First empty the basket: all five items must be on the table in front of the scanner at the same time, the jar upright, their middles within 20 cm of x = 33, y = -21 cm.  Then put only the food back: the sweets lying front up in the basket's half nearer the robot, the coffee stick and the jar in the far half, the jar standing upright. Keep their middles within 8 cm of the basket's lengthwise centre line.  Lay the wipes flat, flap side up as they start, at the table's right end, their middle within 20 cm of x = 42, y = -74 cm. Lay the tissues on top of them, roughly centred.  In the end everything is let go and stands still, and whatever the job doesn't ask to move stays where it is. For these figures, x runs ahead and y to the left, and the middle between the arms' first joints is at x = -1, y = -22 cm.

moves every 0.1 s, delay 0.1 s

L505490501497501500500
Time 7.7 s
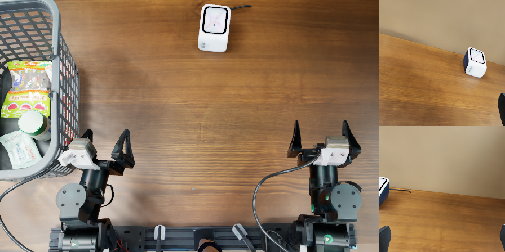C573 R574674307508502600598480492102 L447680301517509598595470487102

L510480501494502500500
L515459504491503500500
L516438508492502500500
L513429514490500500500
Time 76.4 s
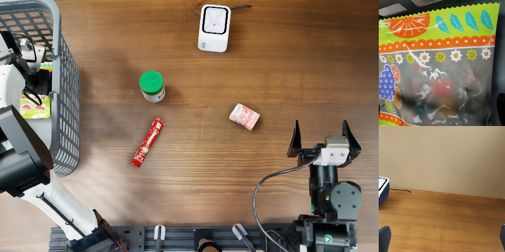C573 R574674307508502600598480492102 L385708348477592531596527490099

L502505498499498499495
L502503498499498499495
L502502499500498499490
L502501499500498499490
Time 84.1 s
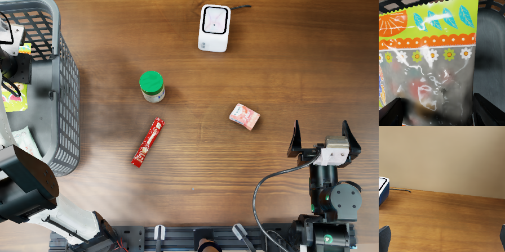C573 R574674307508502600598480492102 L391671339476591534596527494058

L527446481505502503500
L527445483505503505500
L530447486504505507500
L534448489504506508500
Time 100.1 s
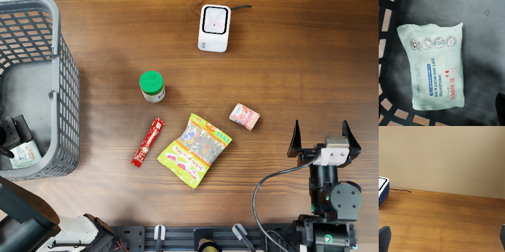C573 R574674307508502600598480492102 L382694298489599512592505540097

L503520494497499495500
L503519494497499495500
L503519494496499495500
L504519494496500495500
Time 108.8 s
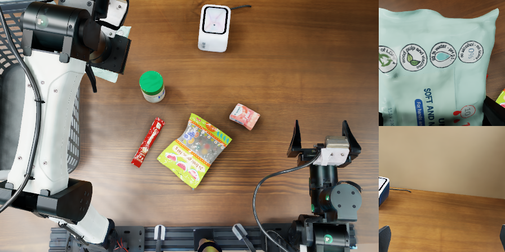C573 R574674307508502600598480492102 L455646336496592539593518469065

L526519509496504502500
L525520508496503502500
L526520508497503501500
L532522509497505501500
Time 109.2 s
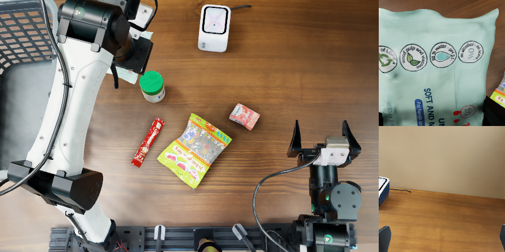C573 R574674307508502600598480492102 L464653339497594533591516463065

L525517507498504501500
L526520506497504501500
L528521507498504500500
L534526508497505500500
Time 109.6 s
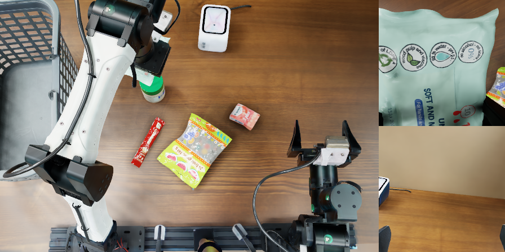C573 R574674307508502600598480492102 L473660341497596529589515458065

L527521505497504500500
L527522504497503500500
L529522505498504499500
L534526506497505499500
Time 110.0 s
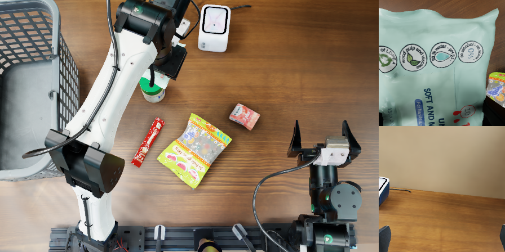C573 R574674307508502600598480492102 L481669343497597524587514453065

L528521503497504499500
L527523503497504499500
L529523504498504498500
L534528505498505498500
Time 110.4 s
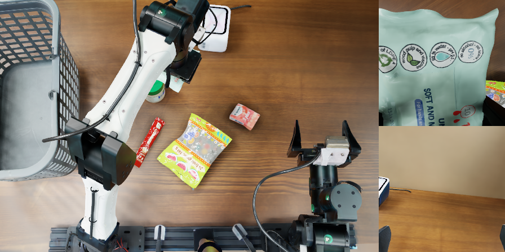C573 R574674307508502600598480492102 L489677345499598520585512449065

L527523502498504499500
L527525502497504499500
L528525504498504499500
L532530506498505498500
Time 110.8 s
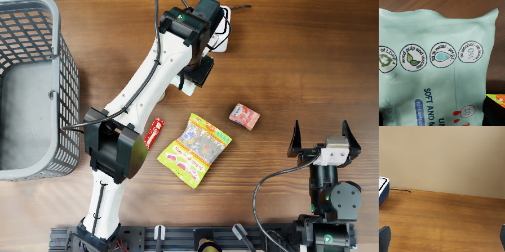C573 R574674307508502600598480492102 L497686346500599516583509445065

L526526502498504499500
L525526501498504499500
L526527503499504498500
L529532505498505498500
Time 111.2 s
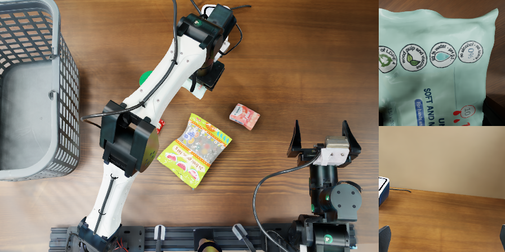C573 R574674307508502600598480492102 L505695347501599514581507442065

L523527501497504499500
L521529500498504499500
L521527501499504498500
L520528501499504498500
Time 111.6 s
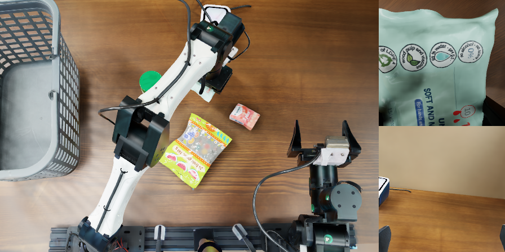C573 R574674307508502600598480492102 L511705349502599511580505440065

L515524497498504499500
L512521497499504499500
L510517497500503499500
L507520494498503501500
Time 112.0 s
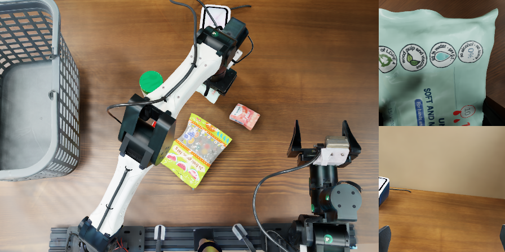C573 R574674307508502600598480492102 L515711351505599512579503439065

L505522491497503502500
L505522492497503501500
L504521492497503501500
L503520491497503502500
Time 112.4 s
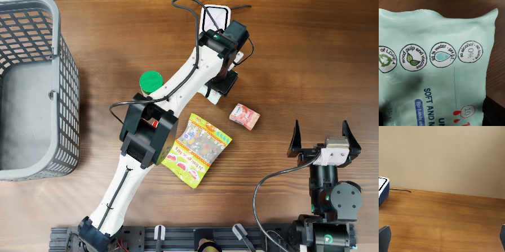C573 R574674307508502600598480492102 L516714351506599512579503438065

L502521491497503502500
L502521491498503502500
L502518491498503502500
L501514491497503502500
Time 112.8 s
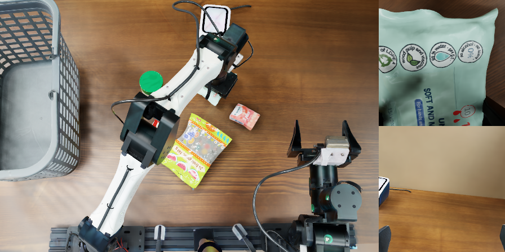C573 R574674307508502600598480492102 L516718351506599511579503438065

L502510492498503502500
L502510493498503501500
L502510493498503501500
L502510493498503501500
L502508493498502501500
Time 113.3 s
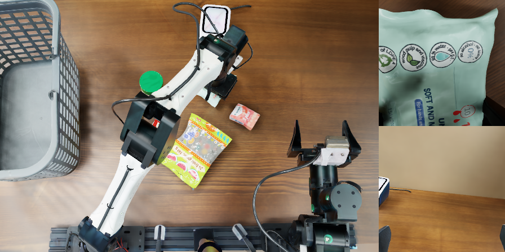C573 R574674307508502600598480492102 L516719350505599511578503438065

L502506495
L501504497
L500502499
hold
